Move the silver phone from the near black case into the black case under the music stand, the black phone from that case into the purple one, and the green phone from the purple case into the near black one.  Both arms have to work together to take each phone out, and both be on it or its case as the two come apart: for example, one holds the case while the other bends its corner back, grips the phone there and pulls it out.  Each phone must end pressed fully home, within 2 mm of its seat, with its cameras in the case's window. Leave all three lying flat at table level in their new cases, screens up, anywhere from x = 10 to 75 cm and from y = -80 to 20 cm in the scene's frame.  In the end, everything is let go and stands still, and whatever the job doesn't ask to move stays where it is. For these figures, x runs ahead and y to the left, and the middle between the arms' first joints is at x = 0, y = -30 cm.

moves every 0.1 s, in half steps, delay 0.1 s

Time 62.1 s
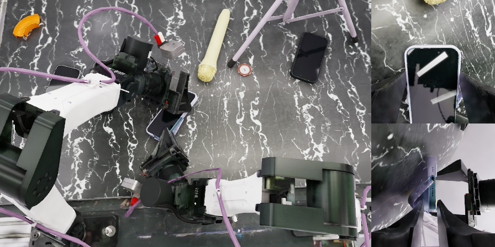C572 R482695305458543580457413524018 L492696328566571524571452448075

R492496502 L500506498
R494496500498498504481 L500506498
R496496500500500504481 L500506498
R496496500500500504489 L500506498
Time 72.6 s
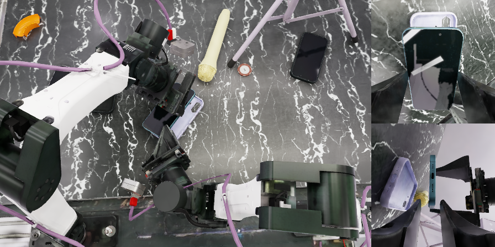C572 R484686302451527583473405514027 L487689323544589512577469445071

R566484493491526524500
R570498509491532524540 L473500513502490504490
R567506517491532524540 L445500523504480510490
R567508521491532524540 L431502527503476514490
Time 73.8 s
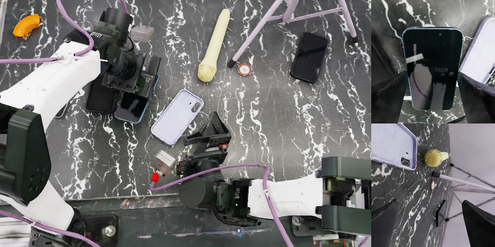C572 R510683308476525594522407531090 L461691335523594525594484471071

R573508522491534524500 L407490523509472524490
R581508524489536525500 L405492525509470524490
R585508524489538527500 L402496529509470524490
R575510518489532521500 L419496526509476522490
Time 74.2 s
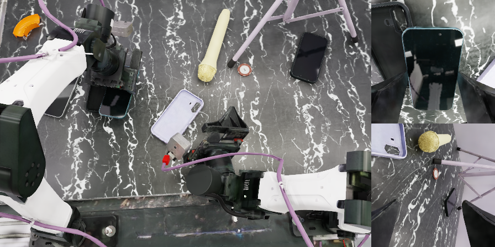C572 R520682312486528595540414531090 L449691338512595529598492483071

R579512520489534523500 L439512521507482518490
R583514520487536525500 L463528514507490514490
R595516525484542531500 L479526511506494510490
R599516525482542535500 L484526507504496508490
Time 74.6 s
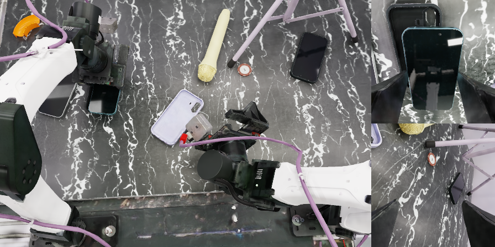C572 R530682316497530595555421527090 L445692340508595532599496488071

R597518523480542535500 L484522501502496508490
R595522519478540535500 L484518499502496508490
R595526519476538535500 L484518497502496508490
R593528517476538535500 L484518495500496508490
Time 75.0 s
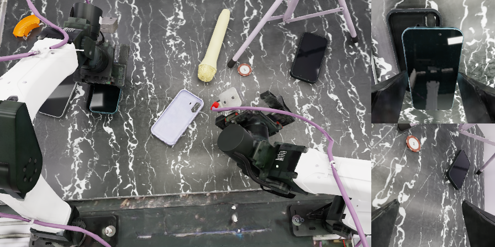C572 R546680322512538592578439515090 L445693340507594532599496488071

R591528514476536535500 L486514495500498508490
R585528514476536535500 L490506500502498506490
R581528516476536535500 L494502502
R579530520474534537500
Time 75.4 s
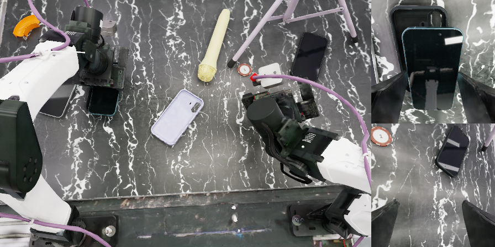C572 R560682326523548585589455501090 L443695340504595532599500489071

R569530529474534539500
R558524541478534541500
R541516558482532545500
R533518572482532545500
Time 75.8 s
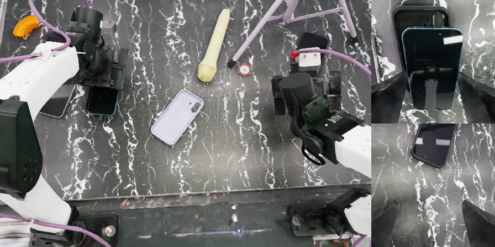C572 R573685333529559575595471486090 L443695340503594533599500490071

R515516553486522535500
R507520554486520533500
R503518554489518529500
R507518562487522529500
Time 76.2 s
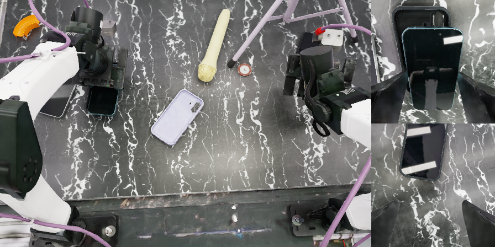C572 R576688341528568568596484476090 L443695340503594533599500490071

R510512547491518522500
R504510536491514520500
R503512530491512518500
R504512534491514518500
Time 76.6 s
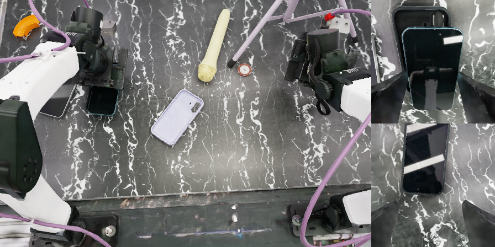C572 R578689347527572564595491470090 L443695340503594533599500490071

R506510534493514516500
R505510526493512514500
R503508524493510514500
R505508524493510512500
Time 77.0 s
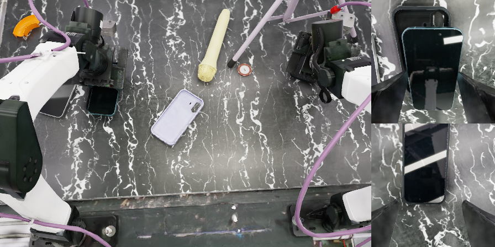C572 R579690350527574562594495466090 L443695340503594533599500490071

R505508524493510512500
R505508522494510510500
R503506516494508508500
R502504510494506506500
